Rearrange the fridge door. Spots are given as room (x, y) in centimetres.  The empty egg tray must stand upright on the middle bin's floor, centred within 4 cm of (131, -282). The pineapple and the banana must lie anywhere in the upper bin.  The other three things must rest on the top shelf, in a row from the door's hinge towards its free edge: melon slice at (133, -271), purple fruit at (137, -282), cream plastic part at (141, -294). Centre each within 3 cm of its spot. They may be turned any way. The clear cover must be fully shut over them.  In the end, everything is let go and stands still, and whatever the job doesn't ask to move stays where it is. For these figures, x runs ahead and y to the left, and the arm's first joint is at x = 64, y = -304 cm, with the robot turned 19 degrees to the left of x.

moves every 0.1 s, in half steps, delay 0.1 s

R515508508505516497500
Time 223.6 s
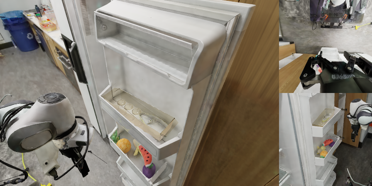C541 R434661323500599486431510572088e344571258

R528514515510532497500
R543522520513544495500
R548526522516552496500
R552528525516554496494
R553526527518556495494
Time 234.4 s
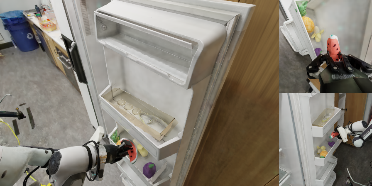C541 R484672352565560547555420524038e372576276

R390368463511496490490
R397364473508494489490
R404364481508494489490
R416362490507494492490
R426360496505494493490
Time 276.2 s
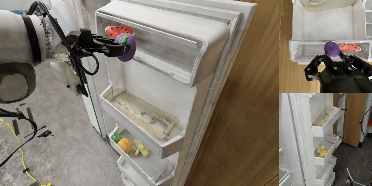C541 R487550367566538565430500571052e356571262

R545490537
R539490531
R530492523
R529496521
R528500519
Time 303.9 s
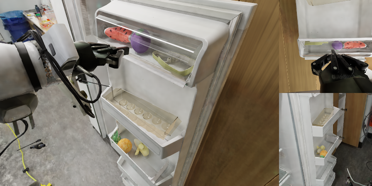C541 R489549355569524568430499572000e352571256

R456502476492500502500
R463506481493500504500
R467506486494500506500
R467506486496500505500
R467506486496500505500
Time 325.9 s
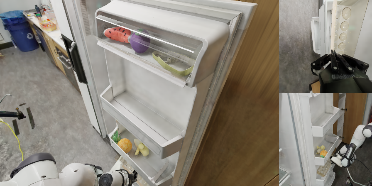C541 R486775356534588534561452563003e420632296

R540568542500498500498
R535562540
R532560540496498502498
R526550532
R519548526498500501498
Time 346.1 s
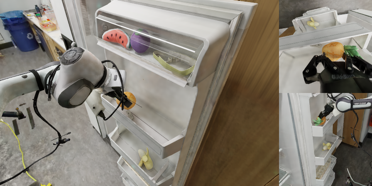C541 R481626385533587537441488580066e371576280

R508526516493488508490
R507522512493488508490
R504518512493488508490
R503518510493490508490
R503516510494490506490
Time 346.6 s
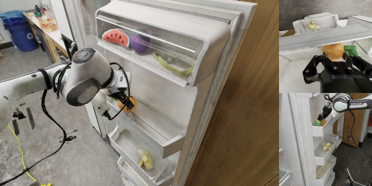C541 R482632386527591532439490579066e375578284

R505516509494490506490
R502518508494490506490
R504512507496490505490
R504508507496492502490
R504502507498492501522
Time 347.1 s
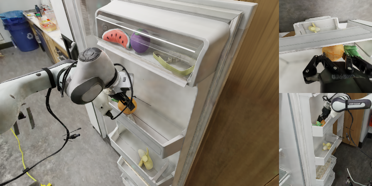C541 R481634386523593529438491578066e377580286

R504500507500494500522
R504500507500494500522
R503502505500494500516
R503502505500494500507
R500504504
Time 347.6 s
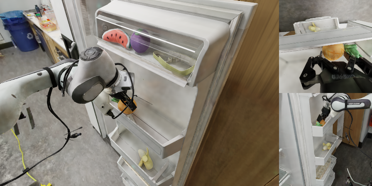C541 R482634387523593529437491577088e378580286

R500502504
hold
hold
hold
hold
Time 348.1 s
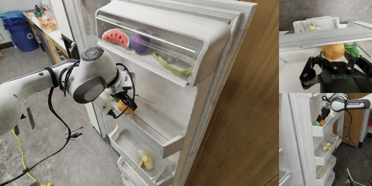C541 R482635387522593529435492576088e379581287

hold
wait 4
R495482491
R490464485
R484446474506500494500
R477434465511502490500
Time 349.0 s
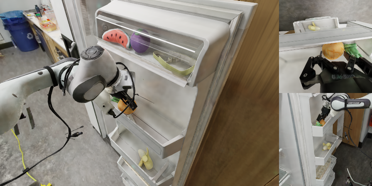C541 R482633387522593530435491576088e378580286

R469430455510502485500
R467430450509502484500
R456444435506502486500
R450456422502502487500
R458476434502502490500
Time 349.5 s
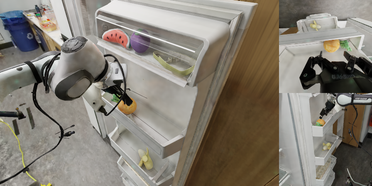C541 R478619381528590534435491576088e371576280

R456500426501502493500
R455522420499502494500
R459532422
R461548421498504496493
R462560420498504496493
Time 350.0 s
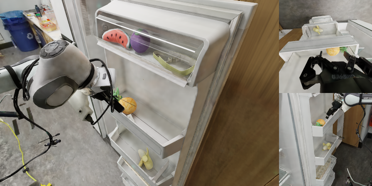C541 R471619370529590533435493576087e361572271

R469558433498504496494
R480570441498506496491
R490578447497506495491
R496576454499506494493
R505582459497506495491
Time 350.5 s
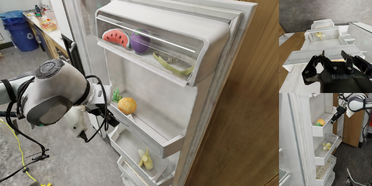C541 R468631361528591530437494578071e356571267

R511586460497506495491
R514580466496506493491
R520586469496506493489
R524590473496506493492
R525584478496506493493
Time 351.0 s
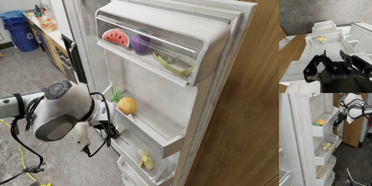C541 R469645356528592527440494580058e357571267

R529588482497506490492
R533590485497506490492
R531586486497506490493
R536588490499508489500
R537590494501508488500
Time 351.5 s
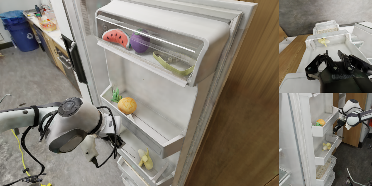C541 R473662355530592526441496581046e362572271

R532576497502508490500
R535578502503508489500
R540578506504508486500
R535570506504508486500
R537576510508508485500
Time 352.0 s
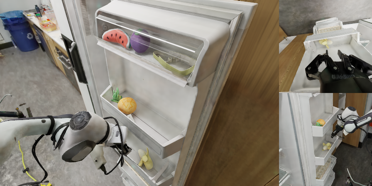C541 R480676356534590526443498582046e370575276

R538578512509508484500
R532570510509506484500
R534574514513506482500
R536576517516504478500
R532564517515504481500
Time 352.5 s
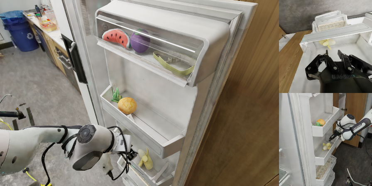C541 R487690359542586530445498584046e380580282

R530558523515502485500
R530546527513500486500
R534532530514500488500
R532522526511498487500
R529516525511498490500
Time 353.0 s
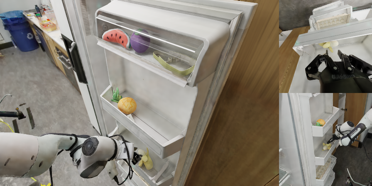C541 R492701362548580535446496584046e390586287

R527510524509496491500
R521504523507496492500
R518502522506496490500
R516500521504496491500
R514502522504494491500
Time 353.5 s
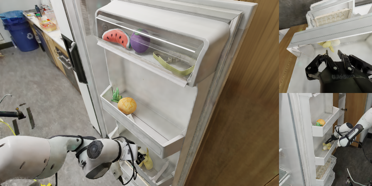C541 R497704364550578538446494584046e395590288

R514502522504494491500
R511500517504494491500
R507498512502496492500
R503496510503496494500
R500494509502496495500
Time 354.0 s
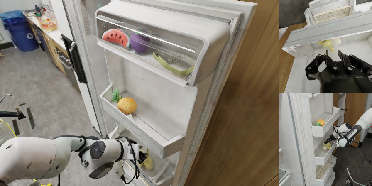C541 R499705366550577539446493584046e398593288

R498494508502496495500
R497494506501496493500
R497496506502496495500
R495500503
R493502499
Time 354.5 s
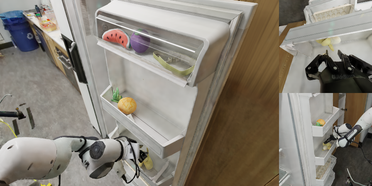C541 R500704367551576540444494583046e398593288

R494500497
R495500496
R496498497
R496498497
R496498497
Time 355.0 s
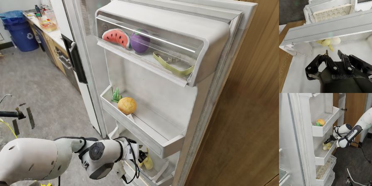C541 R499705367552575541443494582046e399593288

R497498499
R497496499
R497496499
R499496498
R508510507496500505500
R517524516490500507500
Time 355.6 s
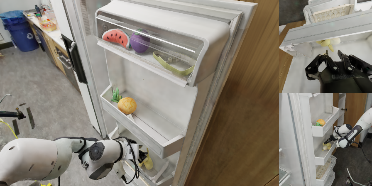C541 R499705367551575541444493583046e399593288

R517526516490500507500
R526532523489500510500
R529538525489500510500
R530538523491500509500
R532538522492500506500
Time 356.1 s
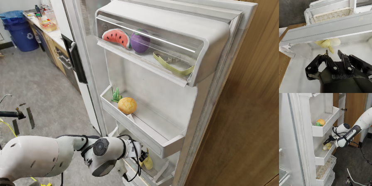C541 R500708369548579538444495582046e399595290

R528536519492502506500
R525534518492502506500
R524532519494500506500
R524530519
R522526516
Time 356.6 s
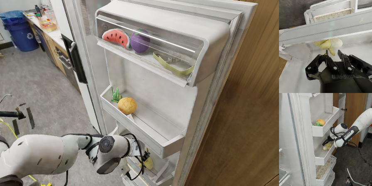C541 R503712370546582535444495583046e401598293

R519524515
R516522514
R515518512
R513516511
R512514510496500502460
